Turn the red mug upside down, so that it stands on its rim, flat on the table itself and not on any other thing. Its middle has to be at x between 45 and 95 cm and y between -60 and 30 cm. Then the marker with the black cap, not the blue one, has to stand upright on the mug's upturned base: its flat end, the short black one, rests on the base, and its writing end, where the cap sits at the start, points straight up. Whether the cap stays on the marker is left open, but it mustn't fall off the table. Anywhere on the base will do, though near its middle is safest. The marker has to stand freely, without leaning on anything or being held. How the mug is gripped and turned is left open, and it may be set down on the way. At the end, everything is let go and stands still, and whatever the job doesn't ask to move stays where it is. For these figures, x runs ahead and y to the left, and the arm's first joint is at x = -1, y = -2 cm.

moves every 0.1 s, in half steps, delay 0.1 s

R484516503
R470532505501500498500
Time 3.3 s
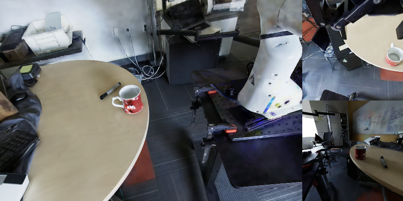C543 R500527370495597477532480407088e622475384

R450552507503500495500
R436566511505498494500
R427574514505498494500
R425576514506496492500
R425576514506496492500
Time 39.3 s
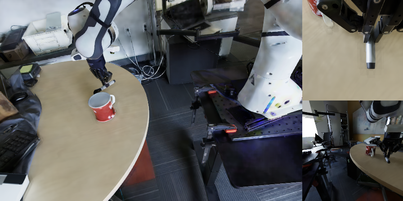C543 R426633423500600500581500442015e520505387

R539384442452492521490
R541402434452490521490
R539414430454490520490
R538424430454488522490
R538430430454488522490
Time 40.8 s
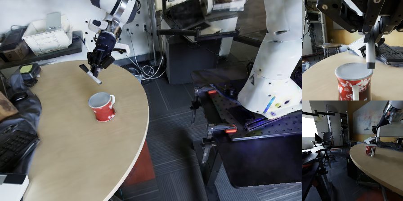C543 R427602397463554424589497455015e539493410

R518498440453488525490
R514502448458488521490
R510502457465490517490
R509504466476490511490
R508504472483492507490
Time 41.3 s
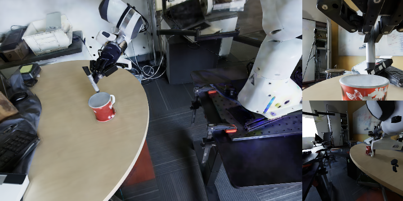C543 R428603389460525412591500459015e536503419

R511504474489492505490
R511504474490492503490
R513506473492492502490
R514502477494492500490
R515498479496492499490
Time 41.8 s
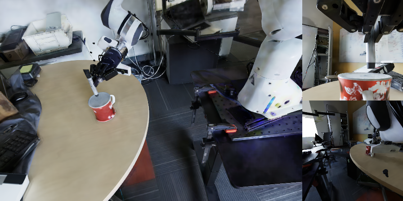C543 R428606387460518410591501459015e535508422

R515494481498494499490
R515492481498494499490
R517492480498494499490
R518492482497492497490
R518494484499494496490
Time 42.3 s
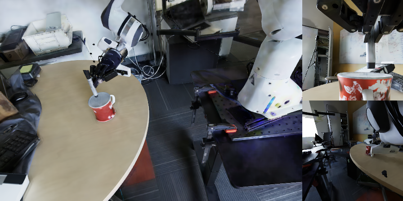C543 R427606386460516410591501460015e534509422

R515498487499494496490
R514502490
R512504492
R509504495
R508502498
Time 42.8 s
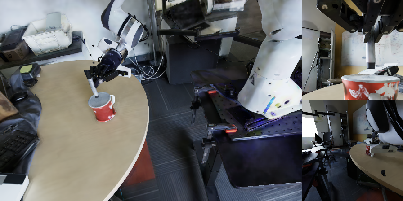C543 R429605385462515409592501462015e534509422

R504500501
hold
hold
hold
hold
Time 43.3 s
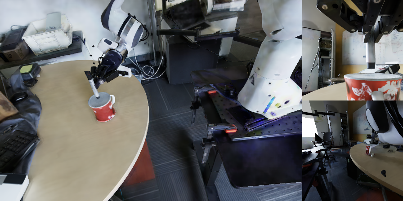C543 R429606384463516409593499462015e534508422

hold
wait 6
R498506501
R498512501
R498514501
R498518501
